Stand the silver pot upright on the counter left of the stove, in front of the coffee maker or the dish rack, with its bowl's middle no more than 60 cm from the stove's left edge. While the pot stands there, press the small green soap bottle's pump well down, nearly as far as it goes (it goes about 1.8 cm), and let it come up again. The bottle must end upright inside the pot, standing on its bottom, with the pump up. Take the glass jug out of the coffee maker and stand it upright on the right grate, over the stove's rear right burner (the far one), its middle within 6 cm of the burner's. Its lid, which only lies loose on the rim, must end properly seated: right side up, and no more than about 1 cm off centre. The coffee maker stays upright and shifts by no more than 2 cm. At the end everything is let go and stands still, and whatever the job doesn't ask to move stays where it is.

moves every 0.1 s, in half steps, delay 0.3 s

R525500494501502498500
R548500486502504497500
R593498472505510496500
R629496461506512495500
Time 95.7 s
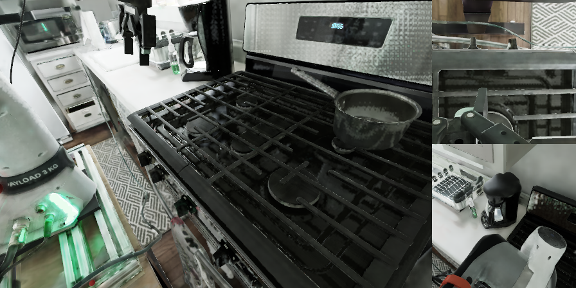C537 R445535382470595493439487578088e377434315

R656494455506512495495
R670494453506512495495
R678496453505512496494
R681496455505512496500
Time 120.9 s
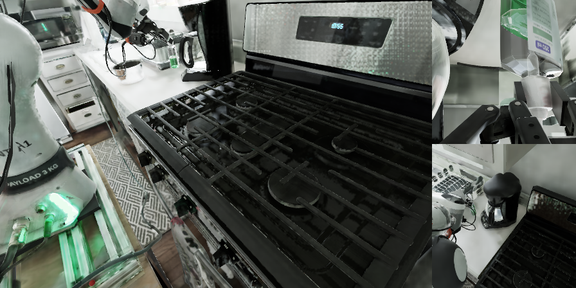C537 R435552533552567552429500570028e397460395

hold
R500506503
R501504506
R501502506
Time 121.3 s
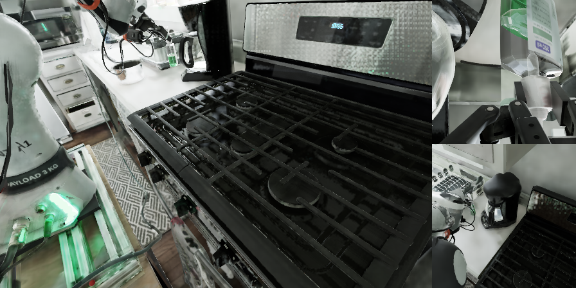C537 R435550531552568552429500571028e397458393

R501502508
R501502508
R501502508
R501502508
R501500508
R501500508
R501500508
R501500508
R501500506
R501500506
hold
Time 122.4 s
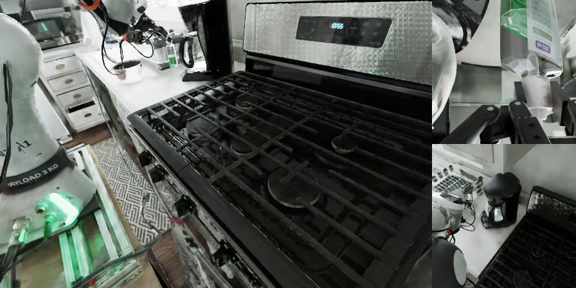C537 R435551531552568552429501571028e397458393

hold
hold
hold
hold
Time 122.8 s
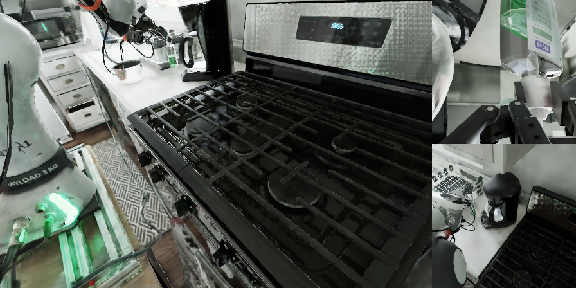C537 R435551532552567552429501570028e397459394

R490478497
R476456495
R454422491
R436394482
R410386473
R394388465
R376416459495500504490
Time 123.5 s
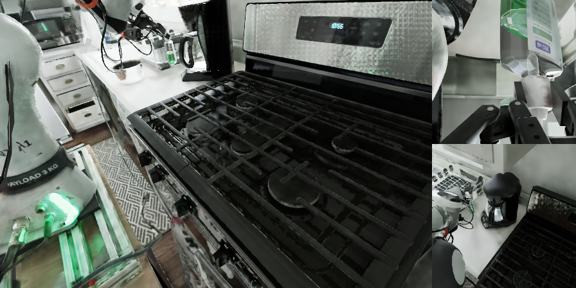C537 R431544534553566554429500570028e395457392

R366444455494500505490
R360474453494500505490
R359494452494502505490
R359504455494504505490
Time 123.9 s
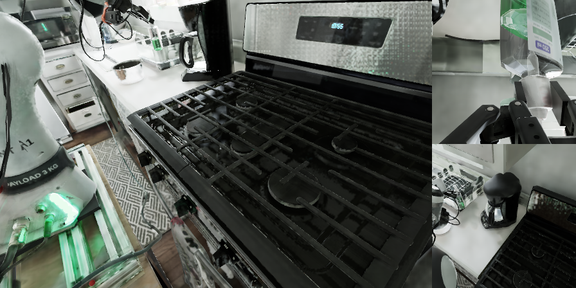C537 R414527533554564555429500570028e391451386

R361506456495504506490
R369518462495504506490
R381528469496504505490
R422564477496506505490
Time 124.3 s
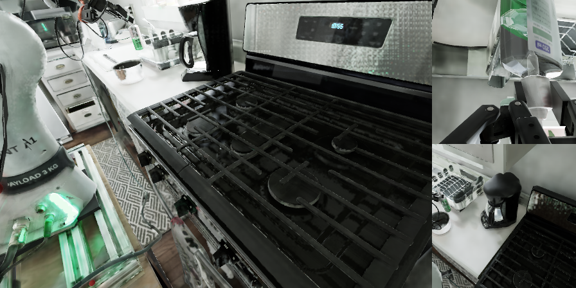C537 R391527529553565555428501569028e384450384

R460596487496506505490
R491620496498506503490
R507630500
R508616503
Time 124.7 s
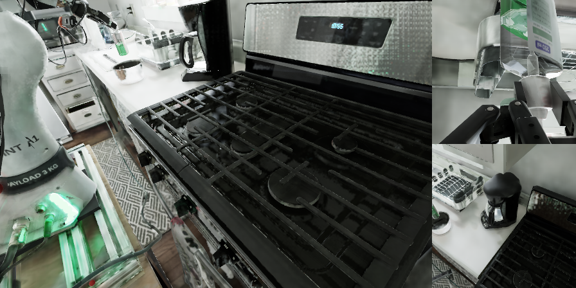C537 R376532525553566554428501570028e379452384

R503600502
R502572501
R499552502
R496536502
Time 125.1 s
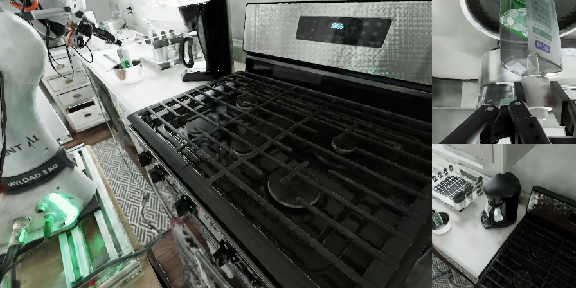C537 R377551525554566552430502571028e377457389

R496532502
R496522502
R496514502
R496506502
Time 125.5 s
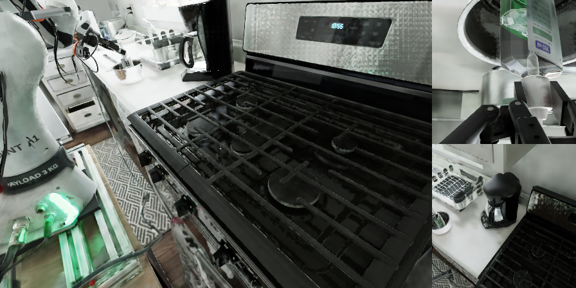C537 R378558525554566552430502571028e376460392

R495502504
R496502502
hold
hold
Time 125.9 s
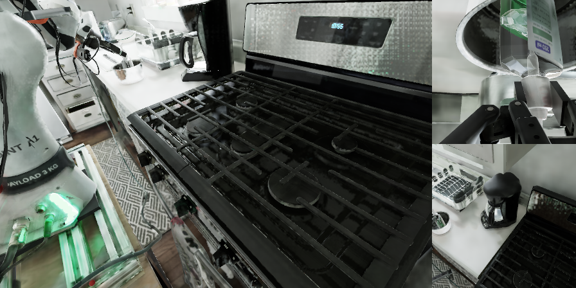C537 R377560525554566552430501571028e376461392

hold
hold
hold
hold
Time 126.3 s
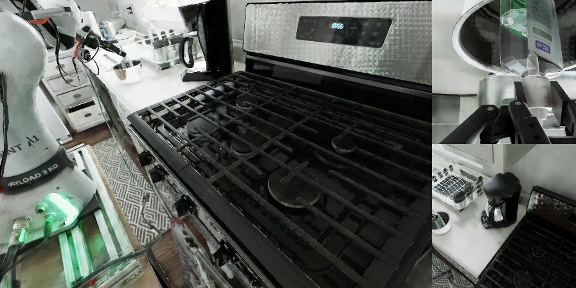C537 R377560525553567552430501571028e376461393

hold
R501500498499498502534
R501500498499498502534
R501500498499500502534
R500500497500500500525
R498500496500500500515
R496500495500500500507
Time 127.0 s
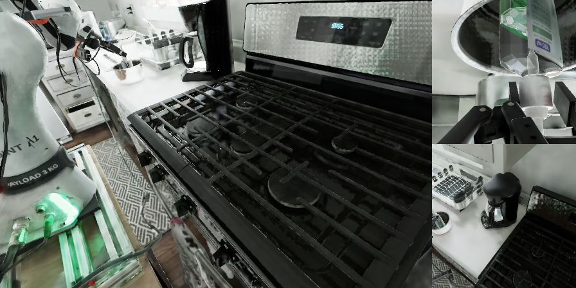C537 R377560526553567553429500571047e376461393

R496500495
R496500495
R496500495
R498500496
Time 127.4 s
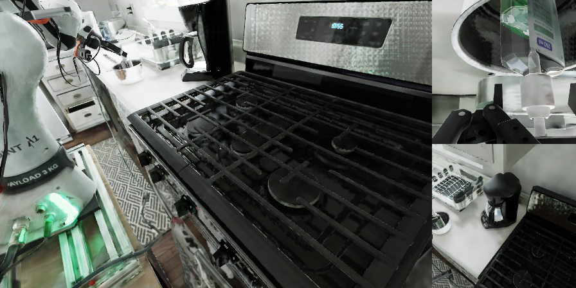C537 R377560526553567553429500571063e376461393

R499500494
R501500496
R501500496
R492488487
R482476477
R472452464
R466430452
R486410465498502499492
R507400480496502499492
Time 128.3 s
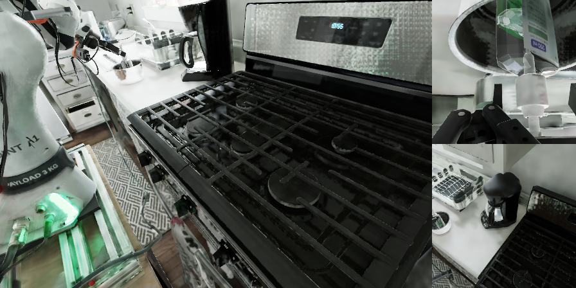C537 R374558525552567554429499570063e376459391

R528414496496502499485
R538434506493502500491
R539468512490502500468
R535492516490502500475
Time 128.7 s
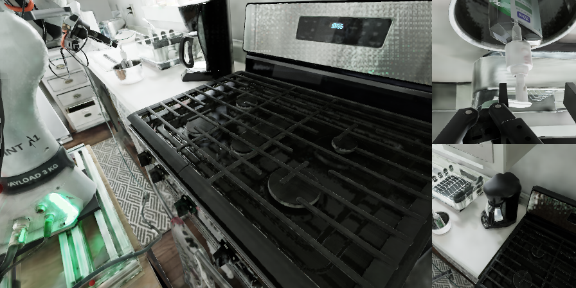C537 R372544523552565555429497570052e377454386

R524508515490500500460
R510514513493500500469
R502518511493500500478
R497522510494500501488
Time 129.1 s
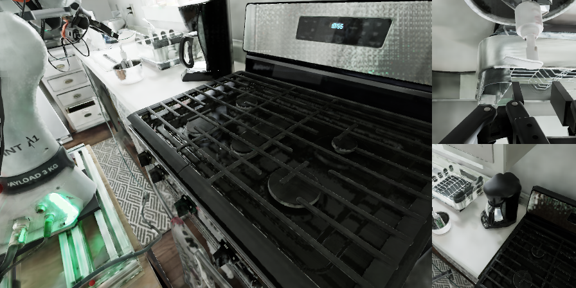C537 R377539525553565554429498571022e379452385

R497534510494500501500
R497542510
R497552510
R496556512
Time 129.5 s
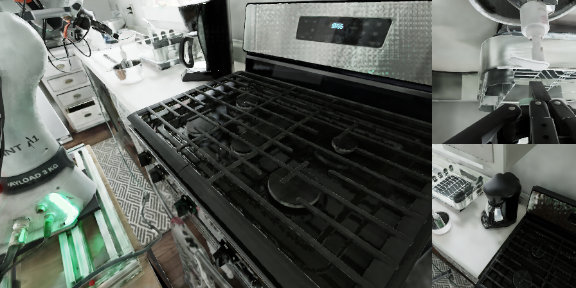C537 R378540524553566554429499571000e379453386

R495556514
R496560515
R496570512
R496580512
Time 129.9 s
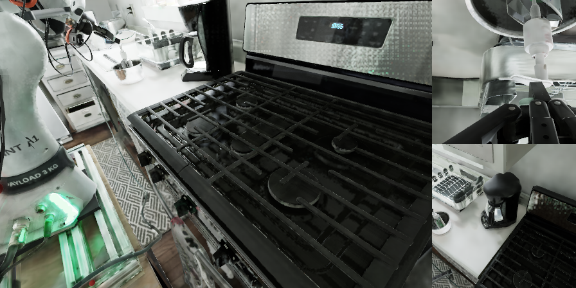C537 R378545524553566553430500571000e379454387

R496572512
R496560512
R496554509
R496554509
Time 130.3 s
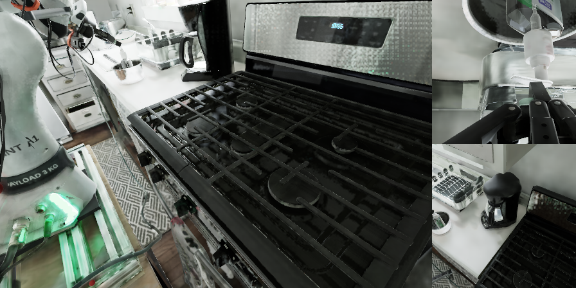C537 R378548524554565553430500571000e378455388

R496554509
R496554509
R496554509
R496554509
R497530510
R497504510
R502468511
R506434509
R545428486493500502500
R582436464492504501500
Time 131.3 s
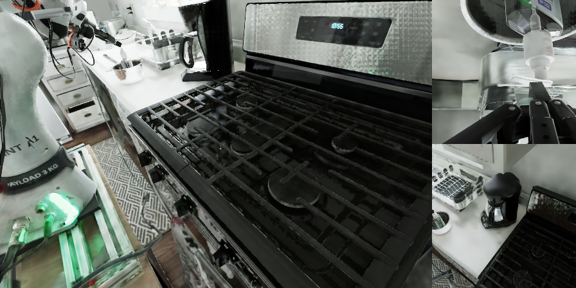C537 R377547525553565554430499571000e379455387

R612464447491522506514
R623486432490542507505
R614504431490556510507
R598514436493564512500
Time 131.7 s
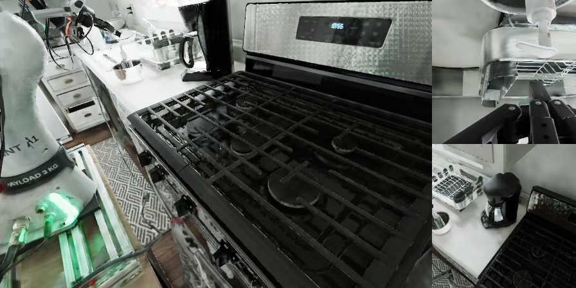C537 R386536524554565553432497573004e381451384

R586518442495568514509
R584518451496570515506
R584516461496570515509
R586520469498572513505
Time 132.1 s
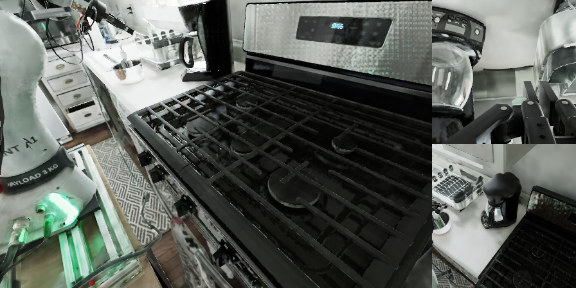C537 R403536513564569533457497590012e385449383

R588524473498572513509
R585526476498572513505
R582528477496572515509
R580526477496572515505
